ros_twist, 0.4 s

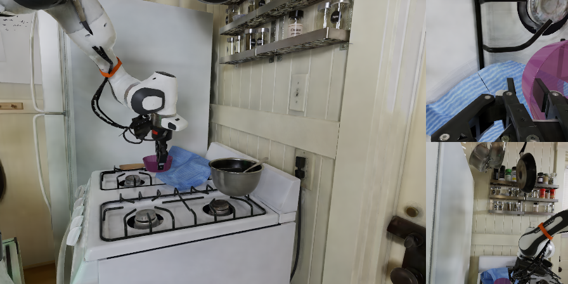R 538 207 90, 8 26 -96, 31 91 27, 26. Camera 74 -656 361, 63 75 -18, 77 -64 4

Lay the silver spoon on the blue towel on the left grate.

twist: {linear: {x: 0.031, y: -0.098, z: 0.115}, angular: {x: -0.12, y: -0.12, z: 0.07}}
gripper: {position: 0.033}
